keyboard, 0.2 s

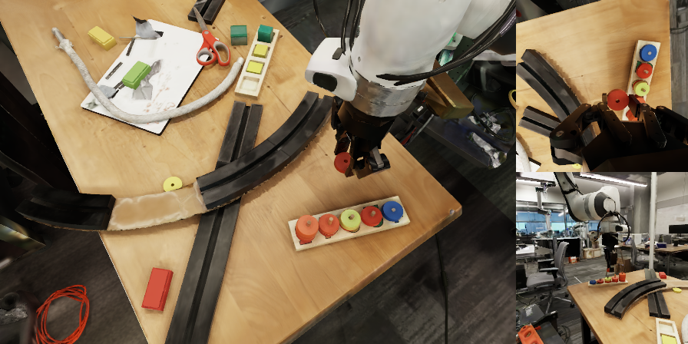R 144 494 273, 2 100 -2, 30 -3 -95, 36. Camera 606, -1 89 45, 100 1 0

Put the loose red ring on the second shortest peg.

> d18 f2 s18 e1 x36
